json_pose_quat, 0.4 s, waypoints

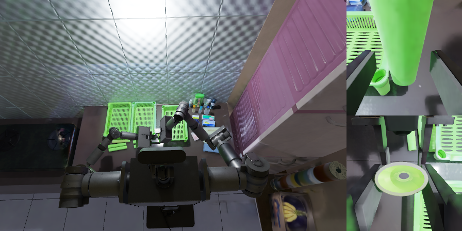R 338 44 232, 1 42 -91, 100 1 1, 26. L 340 55 151, 2 -86 -51, -100 -1 -2, 39. Camera -132 -33 1419, 46 -2 -89, -4 -100 0
{"right": {"position": [0.338, 0.044, 0.232], "rotation": [0.147, -0.686, -0.695, -0.153], "gripper": 0.026}, "left": {"position": [0.340, 0.055, 0.151], "rotation": [0.339, 0.615, -0.616, 0.358], "gripper": 0.039}}

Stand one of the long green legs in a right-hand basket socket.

{"right": {"position": [0.338, 0.041, 0.238], "gripper": 0.000}, "left": {"position": [0.340, 0.063, 0.157], "gripper": 0.038}}
